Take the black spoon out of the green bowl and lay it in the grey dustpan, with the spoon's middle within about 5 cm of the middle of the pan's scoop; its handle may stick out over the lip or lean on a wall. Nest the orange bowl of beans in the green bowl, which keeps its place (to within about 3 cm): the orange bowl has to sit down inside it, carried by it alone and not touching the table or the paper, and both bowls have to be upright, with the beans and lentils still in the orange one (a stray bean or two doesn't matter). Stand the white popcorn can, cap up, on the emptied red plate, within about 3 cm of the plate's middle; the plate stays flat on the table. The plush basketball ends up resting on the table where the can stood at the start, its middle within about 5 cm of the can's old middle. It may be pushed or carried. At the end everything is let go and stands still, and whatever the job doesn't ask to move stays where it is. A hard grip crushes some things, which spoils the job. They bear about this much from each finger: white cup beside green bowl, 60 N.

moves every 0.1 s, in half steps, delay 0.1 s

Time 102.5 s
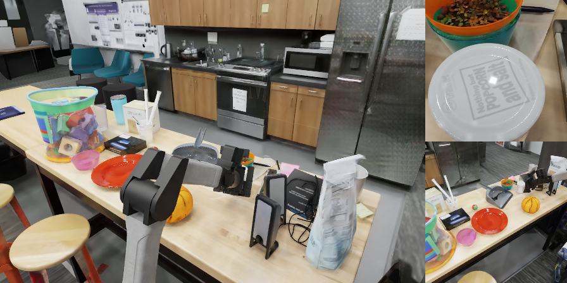C525 R518647453524557579595501470074

R514460561509504493500
R512464559509504495500
R511470555507504497500
R507474540
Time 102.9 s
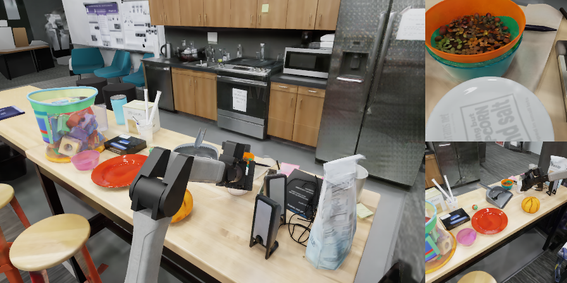C525 R520646461524554580596500471074

R503472527504504499500
R501472520
R501470520505504497500
R501472518505504497500
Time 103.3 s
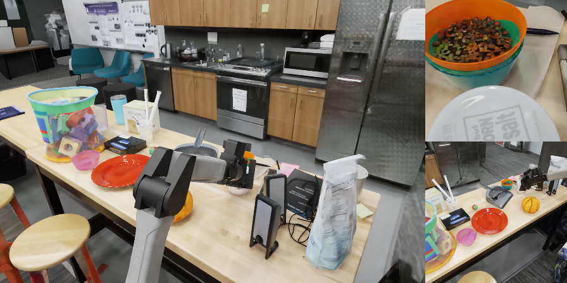C525 R521646463524555580596500471074

R501472518505504497500
R499476516504502499460
R498486510502502500460
R499492504502500500460
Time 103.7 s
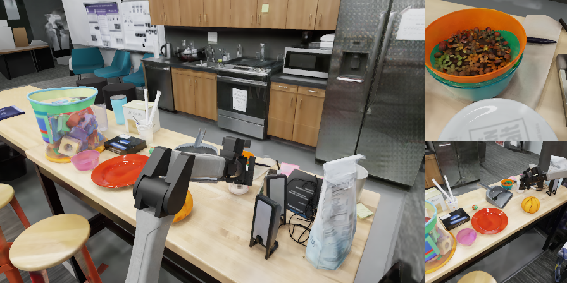C525 R521644464526554580595500469070

R501492504502500498460
R499490504502500498460
R497474504
R493456505
